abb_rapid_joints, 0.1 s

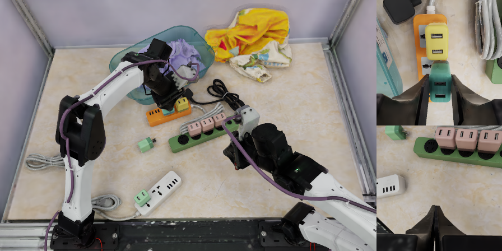R joints 41 44 32 -19 -2 15, 201 -116 156, 62 59 -52, 54 -80 -26, 0. L joints -27 124 108 -54 18 39, 409 58 90, 14 -42 -89, -94 -35 2, 26. Camera -171 -41 951, 50 4 -87, 0 -100 -5
T_ROB_R: MoveAbsJ [40.8,44.3,31.9,-18.6,-2.3,15.3], vmax, fine, tool0;
T_ROB_R: g_MoveTo 0.0;
T_ROB_L: MoveAbsJ [-27.1,124.3,108.2,-54.1,17.8,38.8], vmax, fine, tool0;
T_ROB_L: g_MoveTo 26.3;

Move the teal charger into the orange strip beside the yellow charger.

T_ROB_L: MoveAbsJ [-27.1,124.6,107.5,-52.5,17.4,38.6], vmax, fine, tool0;
T_ROB_L: g_MoveTo 0.0;
